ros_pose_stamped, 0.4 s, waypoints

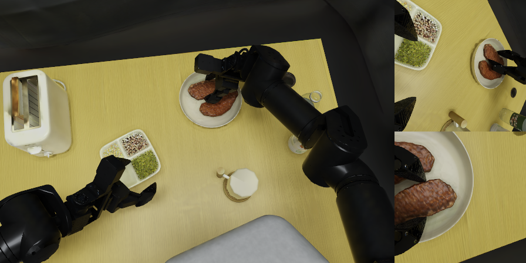R 598 -59 20, 17 40 -90, 98 -19 10, 59. L 328 160 132, 41 -51 -76, -74 -67 5, 91. Camera 183 29 1017, 26 -4 -96, -13 -99 0
right_pose: {position: {x: 0.5979, y: -0.0595, z: 0.0201}, orientation: {x: -0.745, y: -0.629, z: -0.197, w: 0.101}}
right_gripper: {position: 0.0590}
left_pose: {position: {x: 0.3276, y: 0.1598, z: 0.1325}, orientation: {x: 0.860, y: -0.371, z: 0.308, w: 0.165}}
left_gripper: {position: 0.0914}

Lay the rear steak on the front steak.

right_pose: {position: {x: 0.5970, y: -0.0615, z: 0.0297}, orientation: {x: -0.745, y: -0.630, z: -0.197, w: 0.100}}
right_gripper: {position: 0.0499}
left_pose: {position: {x: 0.3277, y: 0.1600, z: 0.1324}, orientation: {x: 0.860, y: -0.371, z: 0.308, w: 0.164}}
left_gripper: {position: 0.0924}
